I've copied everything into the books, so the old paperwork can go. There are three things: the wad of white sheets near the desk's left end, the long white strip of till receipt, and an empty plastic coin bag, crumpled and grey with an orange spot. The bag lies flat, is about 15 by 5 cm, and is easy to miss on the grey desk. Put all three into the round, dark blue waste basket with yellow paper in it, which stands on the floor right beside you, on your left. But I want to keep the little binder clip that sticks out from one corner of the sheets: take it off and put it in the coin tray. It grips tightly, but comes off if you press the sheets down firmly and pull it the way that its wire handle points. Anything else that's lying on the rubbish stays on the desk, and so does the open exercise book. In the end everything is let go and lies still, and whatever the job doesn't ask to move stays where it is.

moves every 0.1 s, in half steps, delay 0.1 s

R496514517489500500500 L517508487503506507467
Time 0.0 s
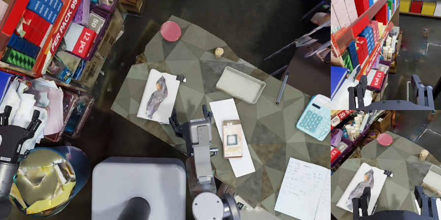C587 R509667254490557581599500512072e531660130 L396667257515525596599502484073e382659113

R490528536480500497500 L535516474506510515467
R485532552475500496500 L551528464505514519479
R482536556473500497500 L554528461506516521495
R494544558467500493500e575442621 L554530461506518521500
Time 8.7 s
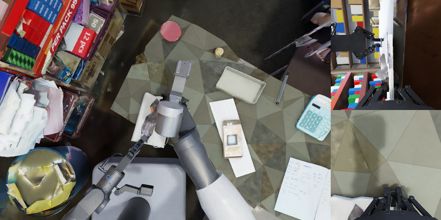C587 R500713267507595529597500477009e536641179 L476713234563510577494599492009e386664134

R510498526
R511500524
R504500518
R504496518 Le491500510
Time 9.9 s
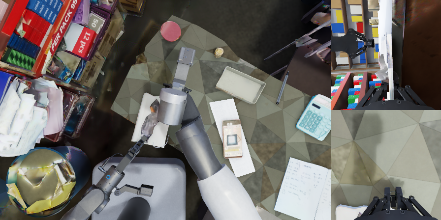C587 R502707274507595530597500476009e536636184 L476713234563510577494599492009e384664135

hold
R499504496
R499504496
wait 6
R525484504 L494488479499504503492
R551468505 L488478457496506506492
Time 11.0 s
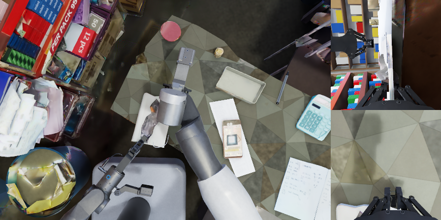C587 R503706274507595529597500477009e537636184 L475713233563511577493599491009e383664134

R545470507 L492480462497504503492
R541472508 L495472457496506501492
R547472506501500502492 L491464448495508504492
R567470509502506499492 L490458438495508504492
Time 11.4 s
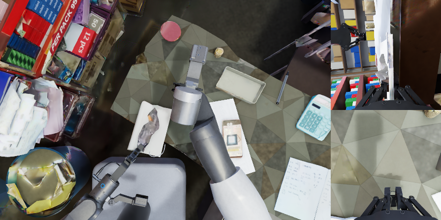C587 R512701274507595529597500477009e542633183 L472711225565518574488598486009e375662129

R565474508502506499492e537468497 L488454438495508504492
R565482508500506500492e533466498 L480458441494508507492
R574488509499508498492 L471462445495508508492
R570496506500510500492 L460470451495508510492
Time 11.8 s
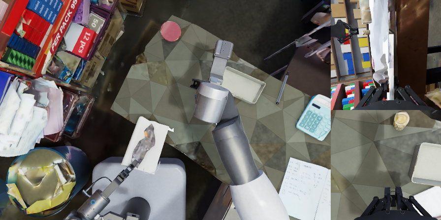C587 R526697275508595529596500472009e549628182 L468706212567528568480596481009e364656121

R570498506500512500492 L451478461495506510492
R571496508500512500492 L443488472496504512492
R569496508500510500492 L441496479497502514492
R571496508500510500492 L439500484497502514492
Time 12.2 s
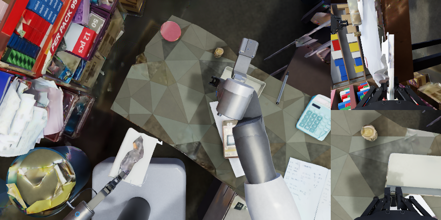C587 R541697276510595528593500464009e552625181 L455706203566540564467591476009e351647118

R572498505498512501492e510478505 L439500486496502512492
R560518506498510501492e503484509 L438500489496502512492
R549536505499508498492 L440502488497502514492
R523554500 L440502488497504514492
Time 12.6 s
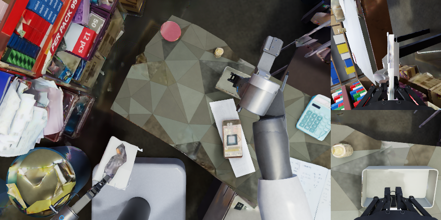C587 R552700278512596527591501458009e553623181 L443709200562549561458586473009e343640118

R506558500 L440502488497504514492
R499552496 L440504488497504514492
R501540497 L442504487496502512492
R502520499500500500517 L440504488497502514492
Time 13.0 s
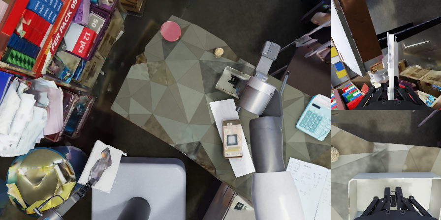C587 R554710278512596527590500457009e550625183 L429712197557559557447579470009e335630119

R501508497500500500517 L442504487495504515492
R502500499500500500513 L443506489495504515492
L445508489497504514492
R501470502 L446508486495504515492
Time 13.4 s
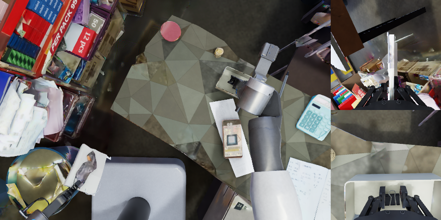C587 R554712277512596527590500457024e550625183 L415716194549569553437570467009e329621122

R501440502 L446510486495504515492
R498448507 L471500496498504507492
R494450496500496500540 L472504493498504507492
R494442479498492501540 L460508489495504510492
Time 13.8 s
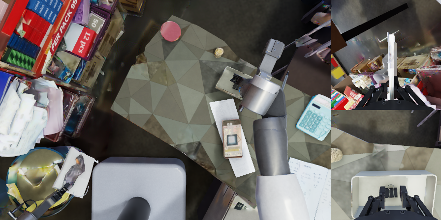C587 R554703277512596526590500457030e552624181 L404719191543576549430562466009e326614126

R498452488500494500536 L469506492496502508492
R493482470500490500517 L468506495497504510492
R485498448498482501506 L455512489494506513492
R493502434496480501500 L446518486493506515492
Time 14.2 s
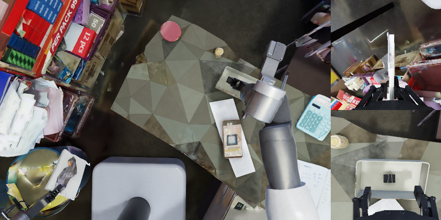C587 R553696271511596526593500463071e558622176 L395722188537582545423554465009e324609129

R487502437494480502500e540480453 L448518485493506515492
R487502437496482501500e537476456 L448518485493508515492
R487504437496482500500 L448520485491508516492
R487506437496482500500 L447522483491506516492
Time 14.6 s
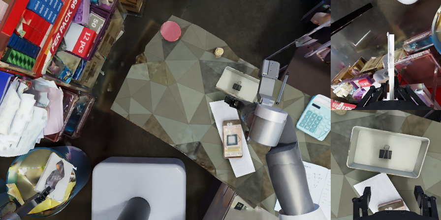C587 R551696258506597525597500476071e567618166 L381727185527589538415540465009e323604132

R486508435496482501500 L450520487493508515492
R488510434496482501500 L450522487491508516492
R489512436496482500500 L448524487491508516492
R489514436497484499500 L451524488493508515492
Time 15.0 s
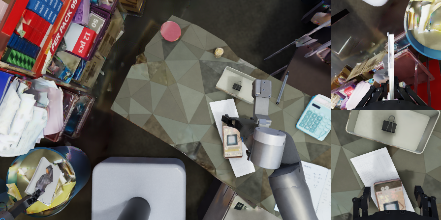C587 R549698246503597523599500488071e572615157 L368733180515594529409525466009e322603134

R489514436497484499500 L452524486491508516492
R490514438496484500500 L455526487491508516492
R489512442496486501500 L453526490491508516492
R494506466498492501500 L453528488491508516492
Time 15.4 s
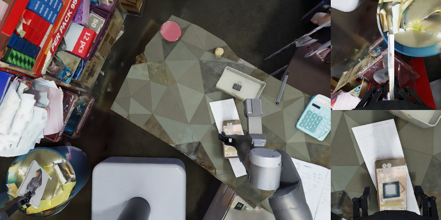C587 R547701233500598521600500499071e575611150 L355739176502598521405509470009e323605133

R498502488 L453528488491508516492
L455528487491506516492
L455526489491506516492
L480516497496504508492
